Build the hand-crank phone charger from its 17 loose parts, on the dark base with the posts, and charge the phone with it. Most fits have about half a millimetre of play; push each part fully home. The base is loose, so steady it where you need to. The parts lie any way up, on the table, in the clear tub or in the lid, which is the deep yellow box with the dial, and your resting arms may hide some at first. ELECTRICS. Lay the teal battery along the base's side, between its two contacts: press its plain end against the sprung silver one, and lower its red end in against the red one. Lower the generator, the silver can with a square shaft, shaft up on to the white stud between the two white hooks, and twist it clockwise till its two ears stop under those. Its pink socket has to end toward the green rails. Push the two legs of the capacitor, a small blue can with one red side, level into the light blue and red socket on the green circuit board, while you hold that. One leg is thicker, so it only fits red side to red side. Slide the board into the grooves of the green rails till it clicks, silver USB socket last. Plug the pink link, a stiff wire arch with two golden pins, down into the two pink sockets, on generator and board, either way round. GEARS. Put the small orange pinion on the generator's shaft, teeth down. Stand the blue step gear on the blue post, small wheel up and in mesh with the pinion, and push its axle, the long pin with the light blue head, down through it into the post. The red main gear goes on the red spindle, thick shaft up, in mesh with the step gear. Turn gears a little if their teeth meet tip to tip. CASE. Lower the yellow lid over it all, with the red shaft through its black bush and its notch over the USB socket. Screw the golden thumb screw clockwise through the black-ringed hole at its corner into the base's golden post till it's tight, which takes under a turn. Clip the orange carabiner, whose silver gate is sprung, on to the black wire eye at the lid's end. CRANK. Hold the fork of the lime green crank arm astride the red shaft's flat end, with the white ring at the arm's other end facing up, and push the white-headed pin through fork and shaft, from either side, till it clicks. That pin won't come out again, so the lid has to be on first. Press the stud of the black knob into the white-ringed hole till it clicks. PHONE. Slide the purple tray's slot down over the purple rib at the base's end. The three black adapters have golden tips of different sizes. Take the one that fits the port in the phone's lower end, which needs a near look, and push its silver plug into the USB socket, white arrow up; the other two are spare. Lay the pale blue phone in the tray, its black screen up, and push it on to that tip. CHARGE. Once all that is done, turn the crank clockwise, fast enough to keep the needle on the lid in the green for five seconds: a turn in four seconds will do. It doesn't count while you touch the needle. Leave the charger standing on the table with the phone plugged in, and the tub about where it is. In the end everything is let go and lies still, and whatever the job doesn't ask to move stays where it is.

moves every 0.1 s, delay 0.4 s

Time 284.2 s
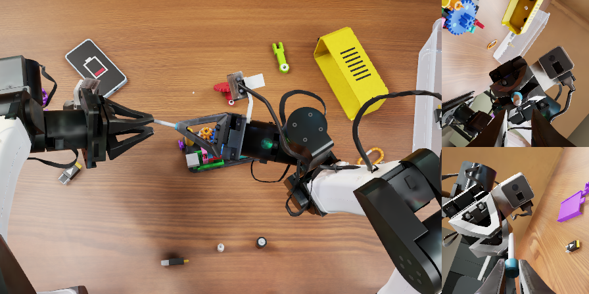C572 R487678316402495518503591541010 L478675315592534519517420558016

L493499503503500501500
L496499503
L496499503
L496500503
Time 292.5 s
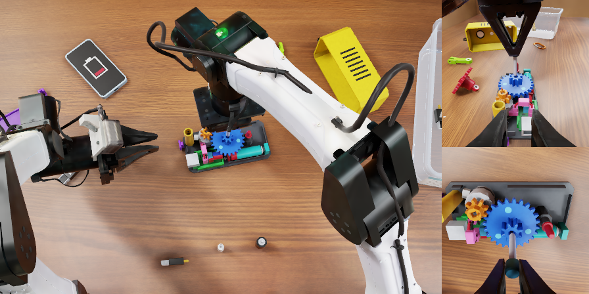C572 R508700324501600494598500520010 L478698317596518522523499403015

R500508499
R499507500
R499507500
R499507500
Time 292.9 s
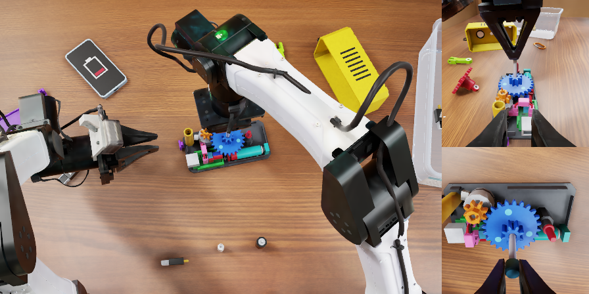C572 R508702324501600494598500520010 L478698317596518522523499403015

R499507499
R499507499
R500506499
R500506499
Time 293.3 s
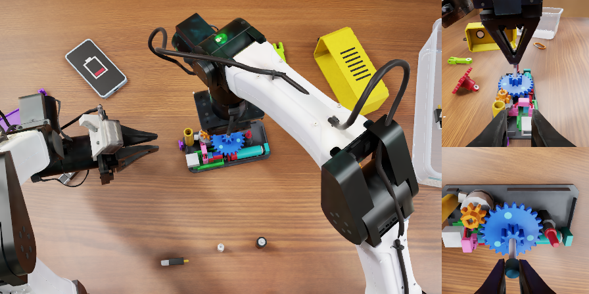C572 R508704324501600495598500520010 L478698317596518522523499403015

R500506499
R499505499
R499504499
R500503499
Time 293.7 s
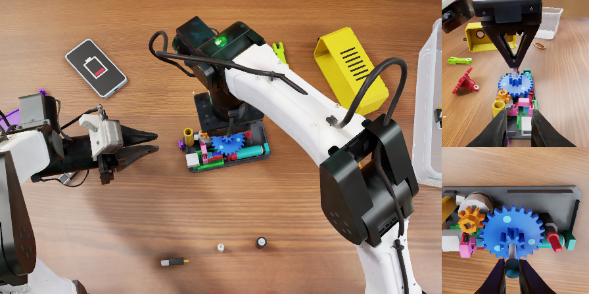C572 R508705324501600495598500520010 L478698317596518522523499403015

R499503499
R499503499
R499503499
R500503499
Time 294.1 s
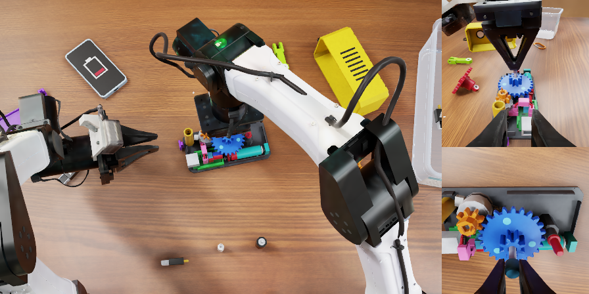C572 R508706324501600495598500520010 L478698317596518522523499403015

R500503499
R500503499
R500502500
R500502500
R500502500
R500502500
R500502500
R500502500
R500502500
R500502500
R500502500
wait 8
R500506499498501500491
R500510499
R500511499498501499491
R501511499
R501509500
R501507499
R501505499
R502505498
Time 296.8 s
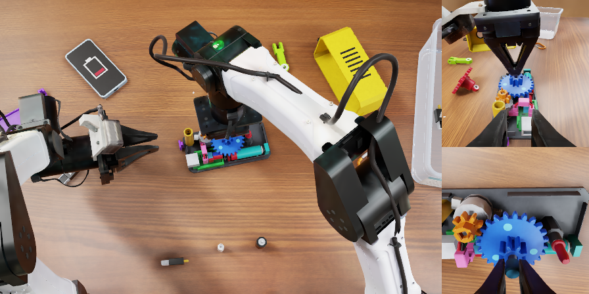C572 R508709324501600493598500519010 L478698317596518522523499403015

R503508498499501499491
R504510497498501498491
R504510497
R503510497
R503510497
R503510497
R503510497
R503510497
R503510497
R503510497
R502505498499501499491
R500500499500500500491
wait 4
R500500500500500500514
R500500500500500500510
R500500500500500500506
hold
hold
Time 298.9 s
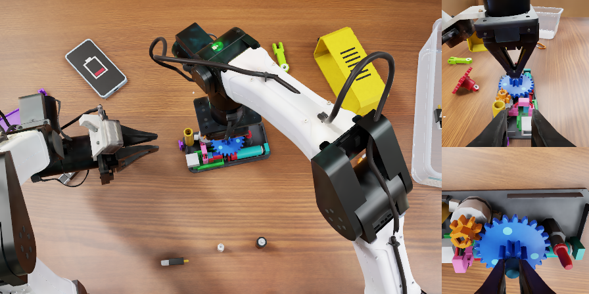C572 R508710324502600493598500519011 L478698317596518522523499403015

hold
hold
hold
hold
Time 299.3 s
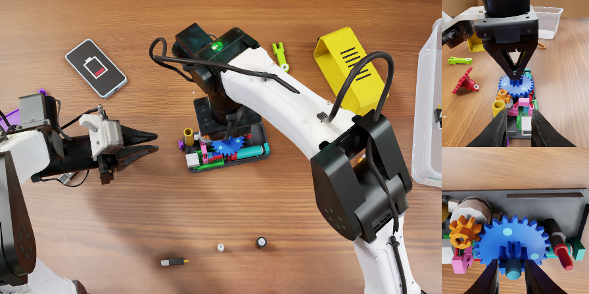C572 R508710324502600493598500519019 L478698317596518522523499403015

R500485499
R501471499
R499472501
R495478506503500503500
R497485504502500502500
R497487504502500502500
R497489503502500502500
R497490503
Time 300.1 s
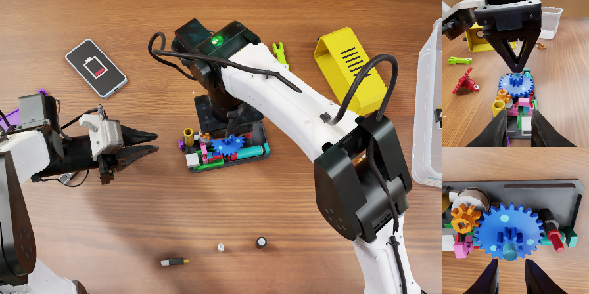C572 R508706323503600491598499519019 L478698317596518522523499403015

R498491502
R498493502
R499495500
R499496500
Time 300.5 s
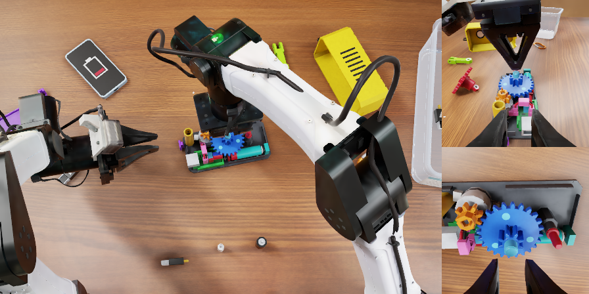C572 R508705324503600491598499519019 L478698317596518522523499403015

R500497500
R500497500
R499497500
R500497500
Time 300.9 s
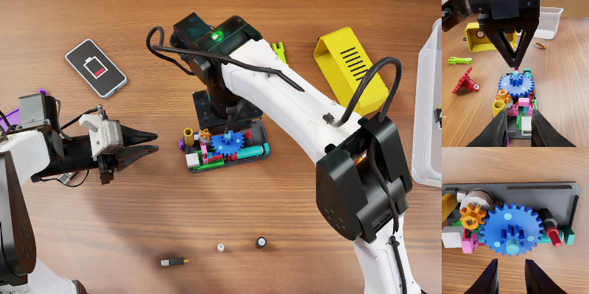C572 R508704324502600492598499519019 L478698317596518522523499403015

R500497500
R500497500
R500497500
R500498500
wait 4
R501501515504502499523 L494500495497496503500
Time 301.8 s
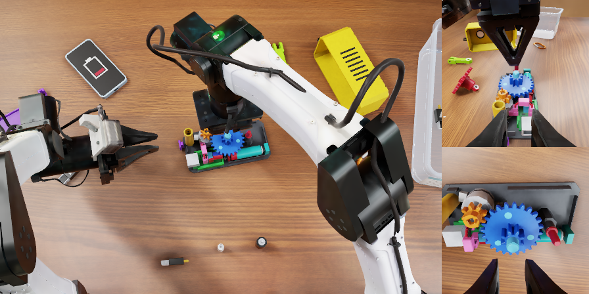C572 R507703324502600493598500519019 L478698317596518522523499403015

R503501530508504498523 L489500491494491506500
R504502539511505498511 L487501489492489507500
R508509544511506495524 L484501491489486508500
R509515548511507493524 L483503491486485509500
R508518542509506493511 L484503493487487508500
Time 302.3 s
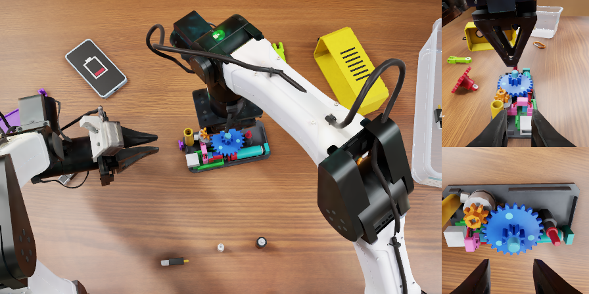C572 R507702325501600495598500519036 L478697316595520523524500403015

R508522540509506493517 L483503493487485509500
R508523542510506493516 L481505490486484510500
R507529532507505494507 L478503489485482511500
R507535520503503495500 L477504490485481512500
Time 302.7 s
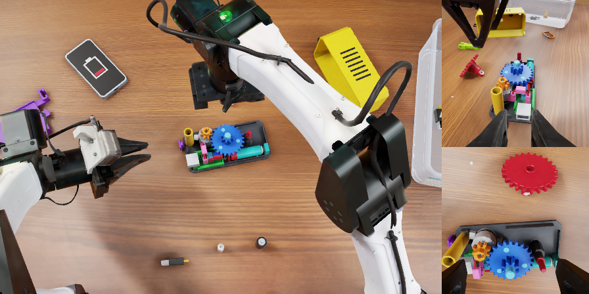C572 R506698338499600509599499514065 L474695313589530533535499406015

R507532509499502495500 L475501492486480513500
R509532501496502493500 L474497494487479513500
R510530500495502493500 L472498494488479514500
R510530500496502493500 L472497495488479513500
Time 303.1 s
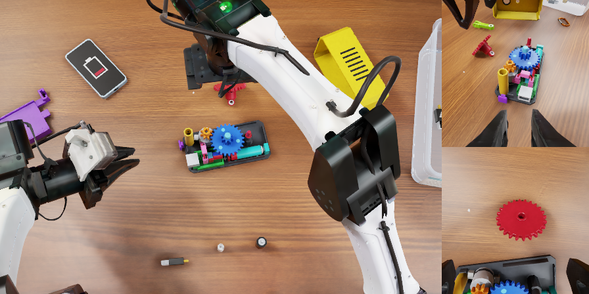C572 R506699349500598521599498510081 L468694309580543543549495413015

R509529500496502494500 L477498499491484510500
R509528500496502494500 L479496500492485510500
R508525500496501495500 L481496498492486509500
R506517500497501497500 L482494497493486509500
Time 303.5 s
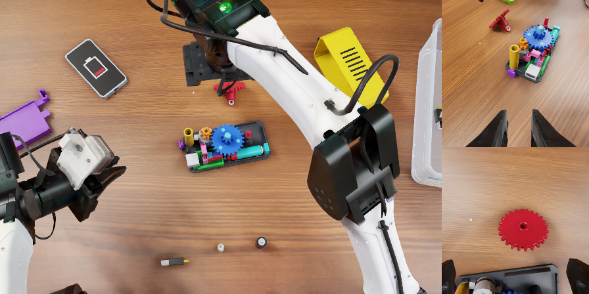C572 R506700350500597523599498510081 L463693305564558550564494424015

R503506501 L483494499494488508500
L485495499494489507500
L486495499494490506500
L486495499495490506500
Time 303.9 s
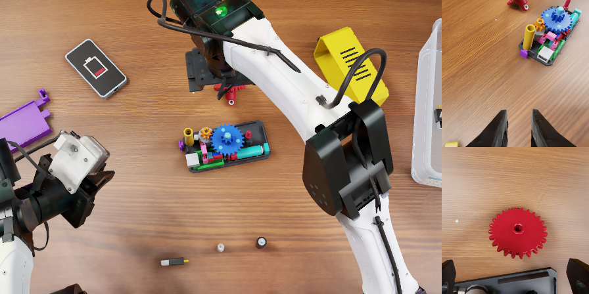C572 R507706350505598519599493509081 L458692303551567553575496433015

L487494499495490506500
L490494500496493504500
L492495502498495503500
L494495503499496502500
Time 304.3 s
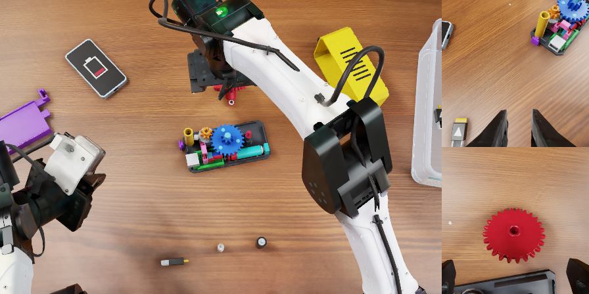C572 R508707350506598518599493509081 L454692301542573554581498441015

L495495503499497501500
L496495503
L497495503
L497497502
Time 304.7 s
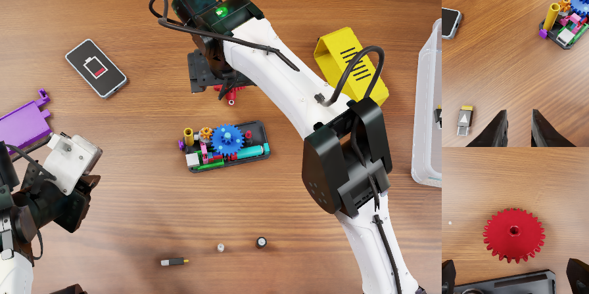C572 R508707350506598518599493509081 L452692301536577553584499445015

L498499501
hold
hold
hold
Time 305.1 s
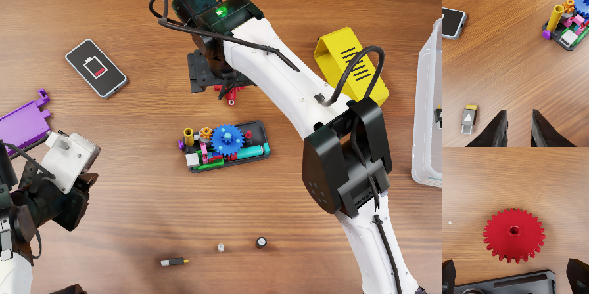C572 R508707350506598518599493509081 L452690301534577554584500446015

hold
R500506504499502499500
R500512509497505497500
R502519508497505497500
R504522505498503498500
R506517501499502498500
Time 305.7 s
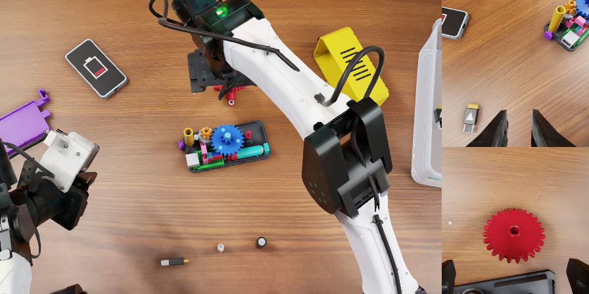C572 R508707350506598518599493509081 L451690301534577554585500447015

R506515499
R506515497498501497500
R506514497498501497500
R505514499
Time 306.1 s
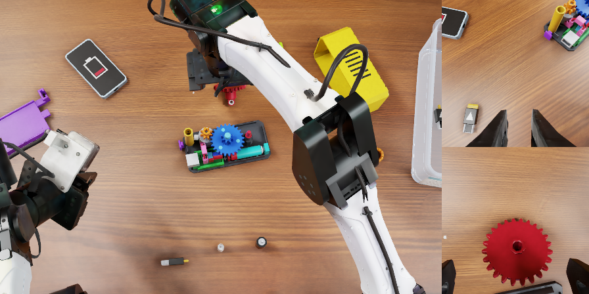C572 R508712353507598516599492506081 L451690301534577554585500447015

R506516499
R507518498498501497500
R507516498498501497500
R507513497498500497500
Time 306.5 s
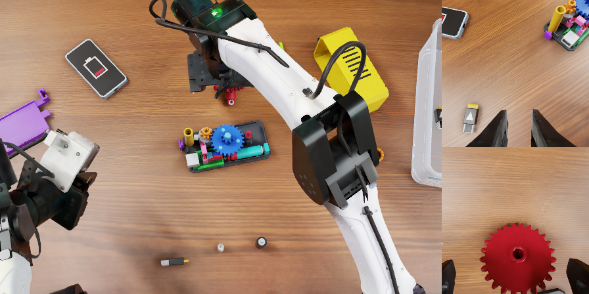C572 R508714353507598516600492505081 L451690301534577554585500447015

R506510497498500498500
R506509497498500498500
R505508497
R505507497
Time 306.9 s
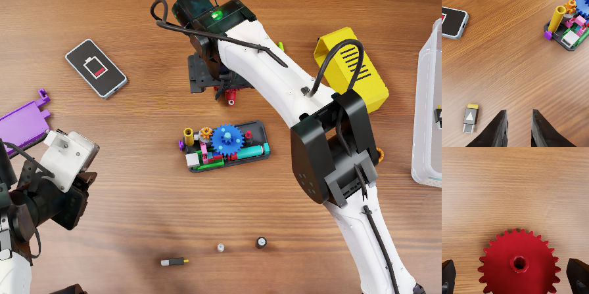C572 R508717353507598516600492505081 L451690301534577554585500447015

R504506497
R503504499
R502502500
hold
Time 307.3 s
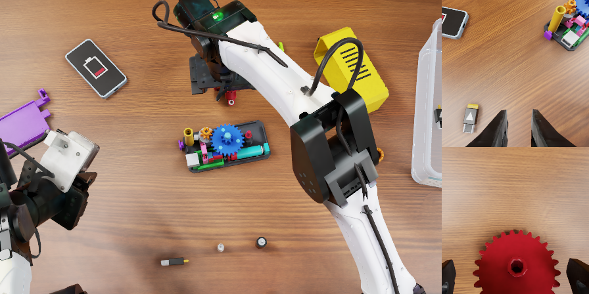C572 R509718353508598515599491505081 L451690301534577554585500447015

hold
hold
hold
R500500500500500499460
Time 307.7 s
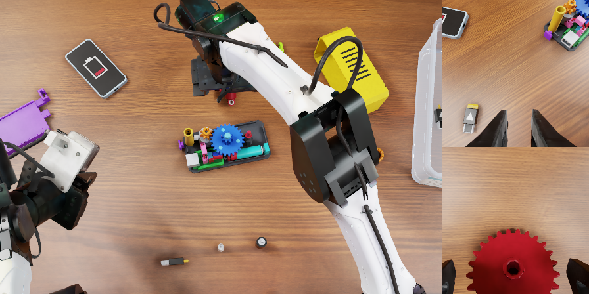C572 R509719353509599515599490505081 L451690301534577554585500447015

R500500500500500500460
R499499500500500500460
R499499500500500500460
R499499500500500500460
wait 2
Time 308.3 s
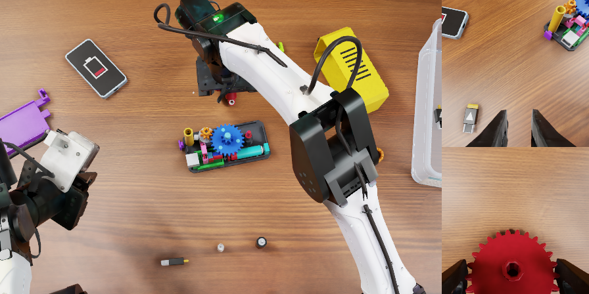C572 R510720353509598515599490505063 L451690301534577554585500447015

hold
hold
R498499501
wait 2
R499486500501501503490 L512499509501503493500
R498472499501502505490 L524498519502507487500
R497470500501503506490 L524498519502507486500
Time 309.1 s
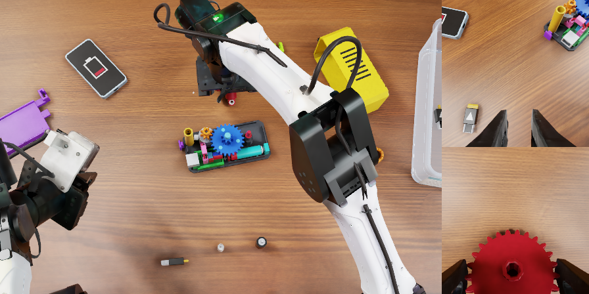C572 R510720353509598514599490505063 L451690301534577554585500447015

R495471499501506513490 L531501517500507482500
R495474497501510519490 L536502519500508479500
R496471493500512523490 L541502521500509476504
R495465491500513525490 L542502519498509475500
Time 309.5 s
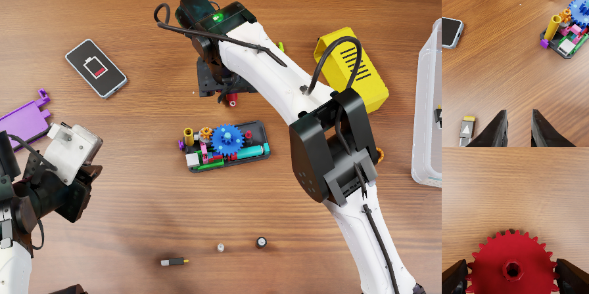C572 R510719351510599512599489505063 L454691305540575553582496444015

R492465493501510521490 L532503507496507481500
R491465491501510521490 L532504506495507480500
R490467490500511523490 L534501513498508479500
R492469491500508519490 L528505506496507482500
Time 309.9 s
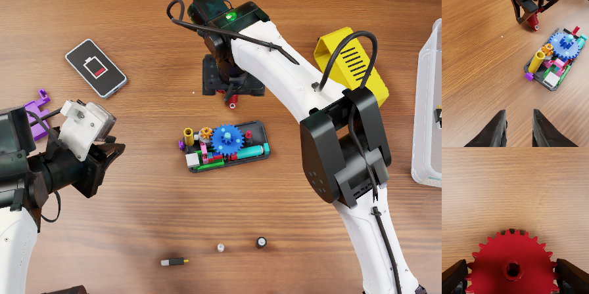C572 R511719350499599510600501496063 L464690315557563552575485436018

R493468492500509520490 L528503505494507482500
R492467493501509521490 L529496512498508482500
R493468491500508519490 L527497511497508484500
R493465491500509521490 L529498512496509482505
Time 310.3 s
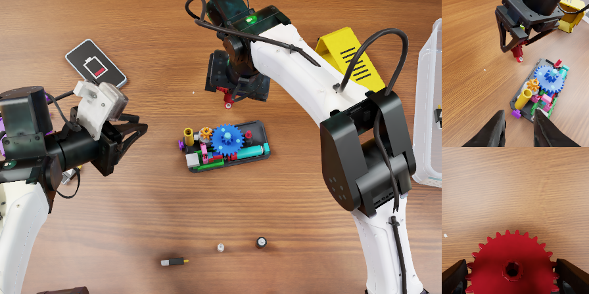C572 R510716349484598511597517485063 L473689322571550549566475429019

R491465491501510524490 L533494518499510480505
R493467491500508520490 L527497510496508483500
R493466489499509521490 L524504503491505489500
R491466489500510524490 L524503504493502494500
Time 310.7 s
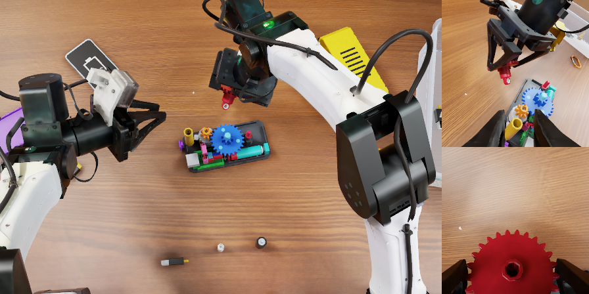C572 R509714348472595512592530477063 L480689328581538544556467424020

R492464487499511526490 L519504503494501497500
R493462486498511527490 L509503502495499498500
R492462485498511528490 L502502502497498499500
R492463484497511528490 L501502502
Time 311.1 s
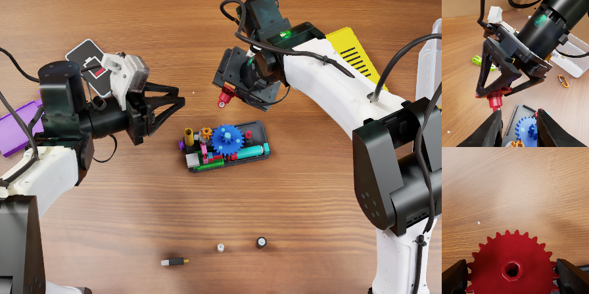C572 R508711347458589516583545468063 L489687334589525539546462420023

R493464482496511528490 L501503502
R494465482496511528490 L501503502
R494465482495510528490 L501502501
R495466482495510528490
